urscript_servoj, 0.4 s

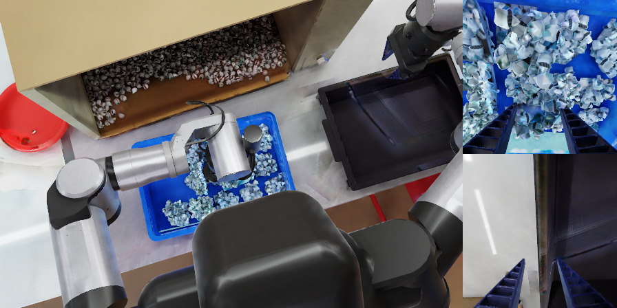R joints -60 -73 60 -50 -99 75 -11, 394 -499 94, 0 1 -100, -100 1 0, 48. L joints -75 23 -76 -97 71 85 -4, 253 -34 53, -3 -1 -100, 5 -100 1, 60. Camera 134 1 1095, 16 -5 -99, -29 -96 0
servoj([-1.0395, -1.2801, 1.0509, -0.8697, -1.7325, 1.3057, -0.1860]) # right
rq_move(135) # right
servoj([-1.3123, 0.3956, -1.3189, -1.6877, 1.2305, 1.4765, -0.0753]) # left
rq_move(106) # left

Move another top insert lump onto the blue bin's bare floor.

rq_move(134) # right
servoj([-1.3720, 0.4595, -1.2393, -1.7931, 1.3194, 1.5624, -0.1140]) # left
rq_move(208) # left
